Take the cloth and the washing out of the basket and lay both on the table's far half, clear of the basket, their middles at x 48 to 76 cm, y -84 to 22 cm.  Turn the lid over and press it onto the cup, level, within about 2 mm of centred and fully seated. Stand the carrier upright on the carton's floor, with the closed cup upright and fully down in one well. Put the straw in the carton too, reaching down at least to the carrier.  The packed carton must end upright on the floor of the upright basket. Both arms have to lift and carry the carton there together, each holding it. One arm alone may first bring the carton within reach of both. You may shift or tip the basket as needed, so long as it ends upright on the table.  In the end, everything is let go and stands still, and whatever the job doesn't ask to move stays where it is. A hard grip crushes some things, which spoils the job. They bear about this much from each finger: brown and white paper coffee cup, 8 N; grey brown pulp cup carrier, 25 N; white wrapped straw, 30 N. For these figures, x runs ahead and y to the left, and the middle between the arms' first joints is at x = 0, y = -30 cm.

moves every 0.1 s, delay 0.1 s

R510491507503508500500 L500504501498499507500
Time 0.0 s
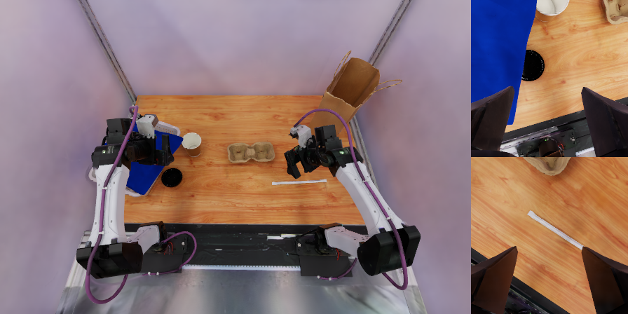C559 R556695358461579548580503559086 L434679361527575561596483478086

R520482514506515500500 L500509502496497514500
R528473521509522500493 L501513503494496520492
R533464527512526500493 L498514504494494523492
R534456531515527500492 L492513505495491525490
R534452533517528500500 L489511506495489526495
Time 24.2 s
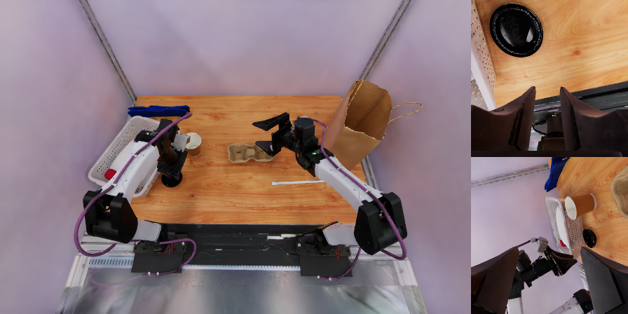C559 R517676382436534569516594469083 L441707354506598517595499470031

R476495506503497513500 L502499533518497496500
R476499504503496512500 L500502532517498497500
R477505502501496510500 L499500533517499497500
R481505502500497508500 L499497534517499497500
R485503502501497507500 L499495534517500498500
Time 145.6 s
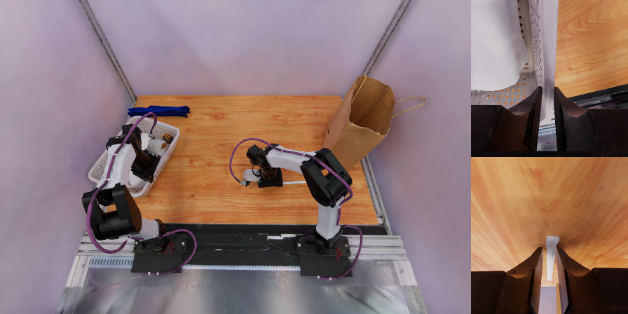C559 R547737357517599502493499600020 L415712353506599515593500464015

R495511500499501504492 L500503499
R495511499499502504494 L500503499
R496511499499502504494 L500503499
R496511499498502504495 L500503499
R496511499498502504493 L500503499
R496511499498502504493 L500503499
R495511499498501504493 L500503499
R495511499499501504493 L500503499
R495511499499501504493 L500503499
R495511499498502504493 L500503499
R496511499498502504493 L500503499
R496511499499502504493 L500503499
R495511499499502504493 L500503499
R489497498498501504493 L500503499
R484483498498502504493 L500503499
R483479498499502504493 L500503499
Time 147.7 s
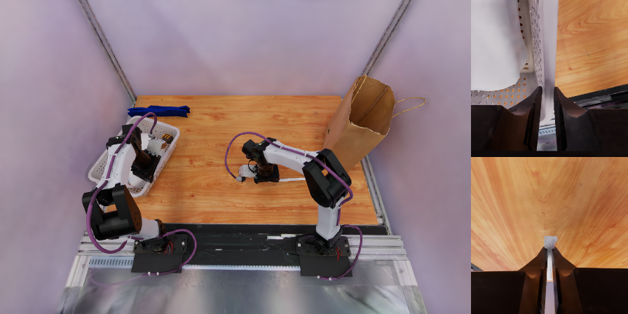C559 R542729358515599501493500600008 L415712353506599515593500464015

R491443505505514521493 L512492495
R492439508506516525493 L524492492
R495438510506518527493 L537492490500497499490
R495440509506518527493 L544492488500496499490
R493441508506518528493 L543492488501492498490
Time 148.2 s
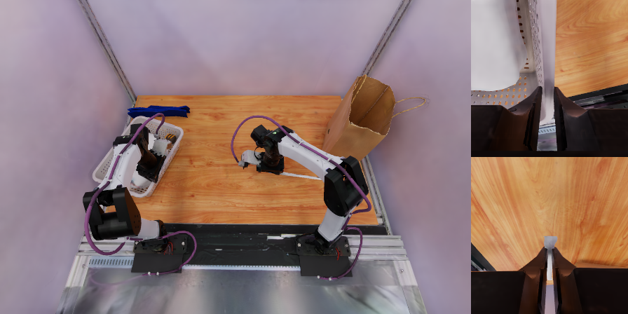C559 R541712359496600506508495600008 L421712353505599514593501464015

R491441508506518528493 L540492491501489498490
R490440508506518529493 L538492494501485498490
R490439509507517529493 L539492497501483499490
R490438509507517529493 L539492500501481499490
R491437509508517529493 L539492503501479499490
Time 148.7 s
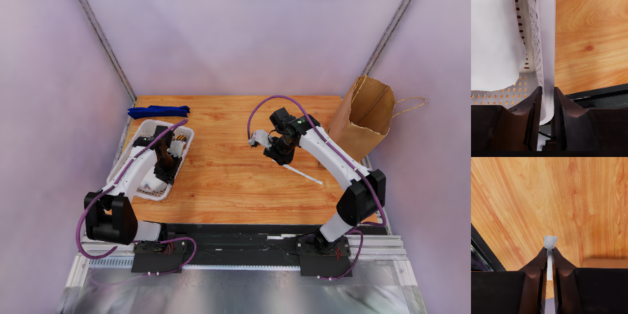C559 R541695362473595514529494596008 L437712351504599514596500472015

R492434508509517529493 L538491508501477499490
R493433507510517528493 L539491511501477498490
R493446505509512522493 L528491509502482498490
R494445505511512521493 L527491510502482498490
R496444505512513520493 L528491511503481498490
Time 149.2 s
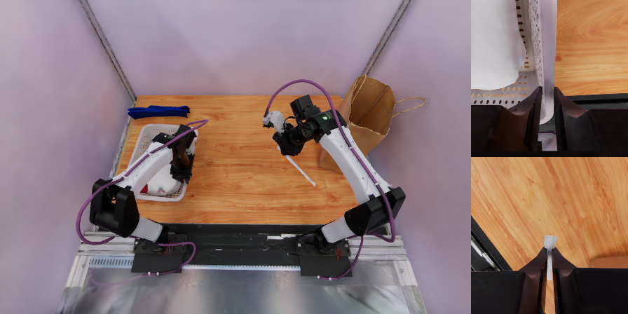C559 R541679363456586527547497588008 L450712352500599514600501490015

R497447507512512518493 L526491511502483498490
R499438509516514519493 L528491512502482498490
R500433509518515519493 L529491513502481498490
R500440509517513517493 L526491512502483498490
R501435509519514517493 L528491513502482498490
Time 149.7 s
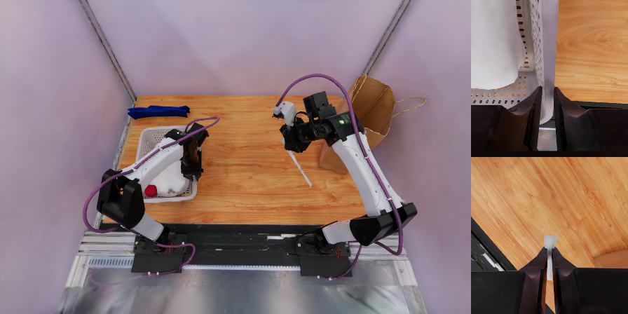C559 R542668362451577540560497580008 L460712355498599514600501508015

R503433510519515517493 L529491514502481499490
R504440511518514516493 L525491513502482499490
R506435511519516516493 L527491515502480499490
R508432511520517517493 L526491515502479499490
R506437510519515515493 L523491514501481499490
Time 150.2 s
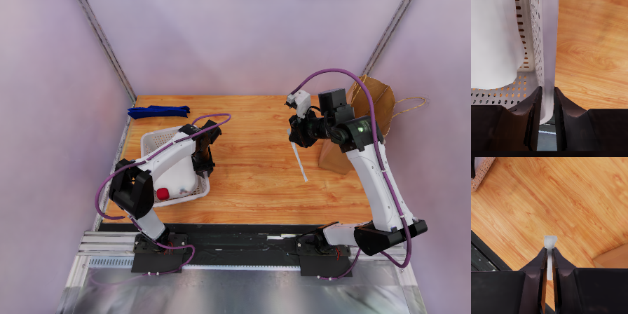C559 R544656362449567553570497571008 L469712358496599514597501523015

R508432510521516516493 L524491515501479499490
R511430508521517516493 L525491516501478500490
R510436507520515514493 L522491514501480500490
R513432505521515514493 L521491513501480500490
R516431503521515514493 L520492512501480500490
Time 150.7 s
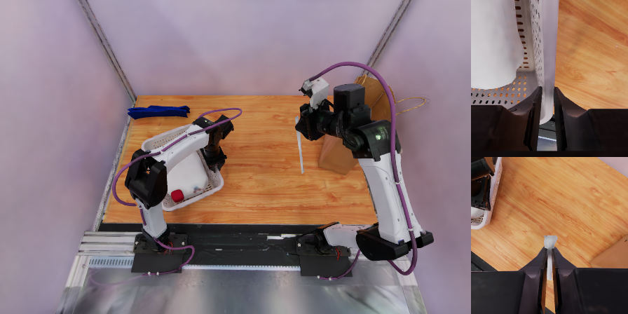C559 R546642363453555569581496558008 L479712364493599513590501543015

R515435503520514513493 L517492511501482500490
R520434500521514513493 L518493512501481500490
R525434498521514512493 L518493512500479500490
R529431496522515512493 L520494514500478500490
R532428493523514511493 L520495515500477500490
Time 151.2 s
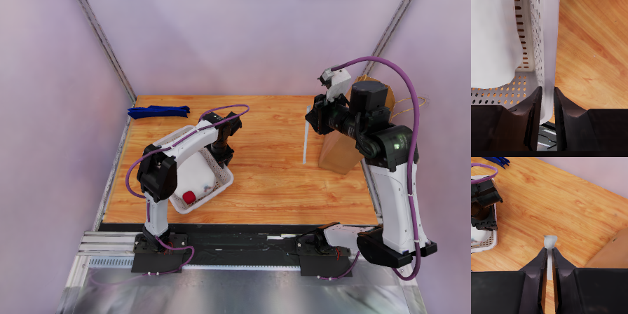C559 R552627363461541582590497544008 L487712370490599512579501561015

R533431489522514510493 L519496513500477500490
R535434488521513509493 L518497513500477500490
R525448489517509507493 L513497508500482500490
R525452489516509507493 L507497504500487501490
R524453489515508506493 L502497500500492501490
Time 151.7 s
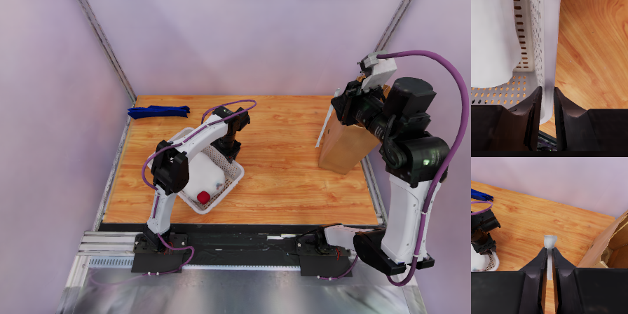C559 R564611361474524593596496528008 L493712375488599510565501576015

R528449489516509506493 L501497500500494501490
R533450495517511505493 L501497500500495500490
R534458501515511505493 L501497500500495500490
R526468504512508504493 L501497500500496500490
R525471510512508502493 L501497500
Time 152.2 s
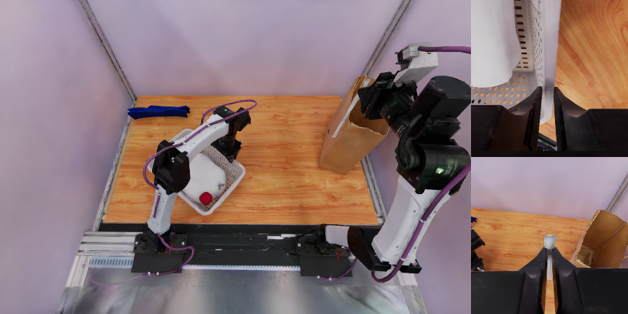C559 R578601360491514599600498510008 L494712375487599509561501579015

R525472514512509501493 L501497500
R526473516512509500493 L500498500
R533473520512512500493 L500498500
R536472520513513499493 L500498500
R534471519513513499493 L500498500
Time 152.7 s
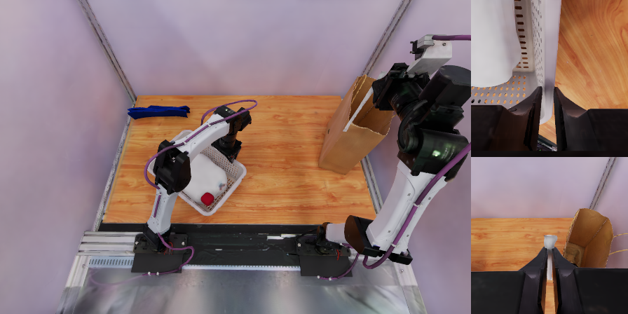C559 R588602366501516599600499499008 L494712375486599509559501581015

R537471520513515498493 L500498500
R537472520512515498493 L500498500
R538470518513515498493 L500498500
R529467510514512498493 L500498500
R524465506515511497493 L500498500
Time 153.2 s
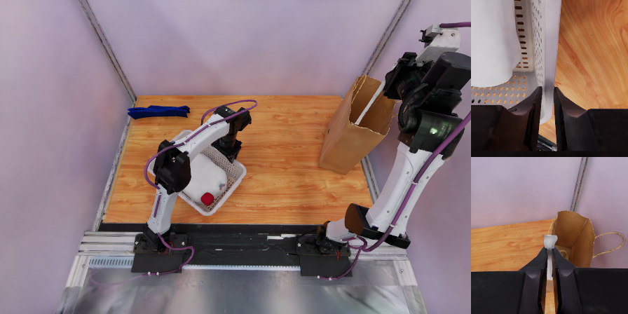C559 R600604376517517597599499483008 L494712375486599509559501581015

R520463502515509497493 L500498500
R520462503515509497493
R519465504514508497493
R517468504513507497493
R514468501513507497493
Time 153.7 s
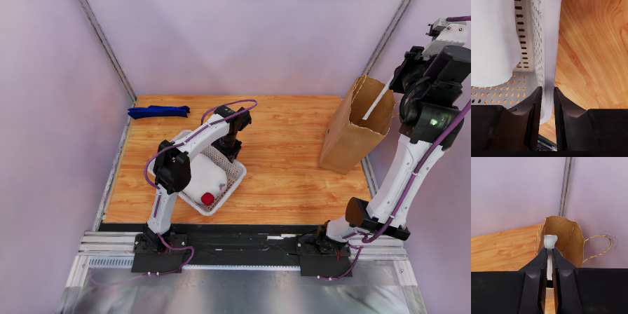C559 R608603380526516595596498474008 L494712375486599509559501581015

R514466500514506497493
R513465500514506497493
R513465500514506497493
R511465499514505497493
R509466497514504497493
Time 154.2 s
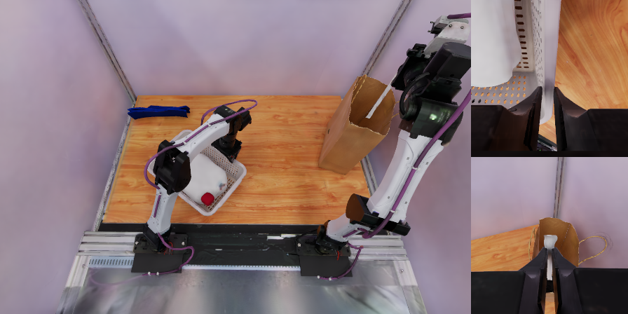C559 R611604382531516594595497469008 L494712375487599509559501581015

R506466496514503497493
R505466495513503497493
R504467495513502498493
R504468495513502498493
R503472496512502498493
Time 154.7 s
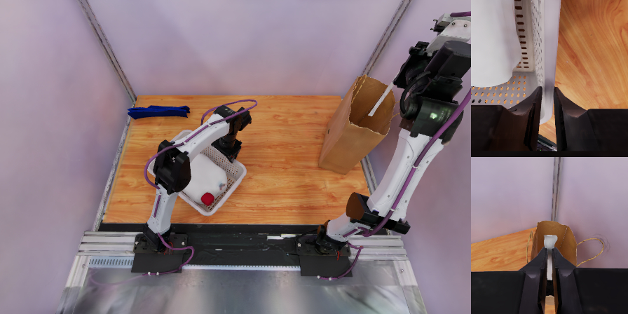C559 R612602383533513593594498467008 L494712375487599509559501581015

R501477497509501498493
R499482497507500498493
R499487496504500498493
R499493497
R499497497
